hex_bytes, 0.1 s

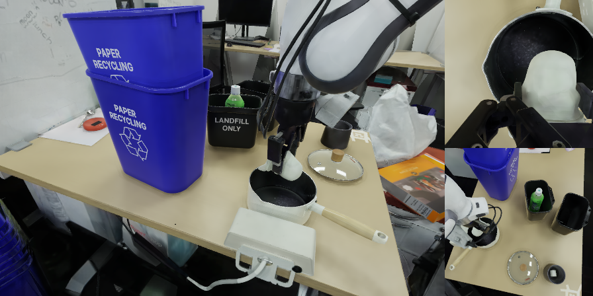R 152 331 459, 2 100 -1, -63 1 -77, 62. Camera 468, 1 54 84, 100 -2 0

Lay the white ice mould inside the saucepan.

8077FD8A9821812804C02
